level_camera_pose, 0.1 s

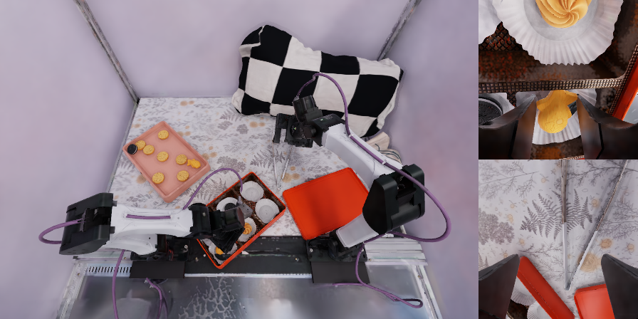R 162 693 486, -21 80 56, 97 25 0, 89. L -60 826 145, 33 94 5, 70 -21 -68, 40. Camera 857, -2 86 51, 100 2 0
R541673371479580556597525500089 L485707286533594505570479432040

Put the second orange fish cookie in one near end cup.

L485707286533594505570479432020
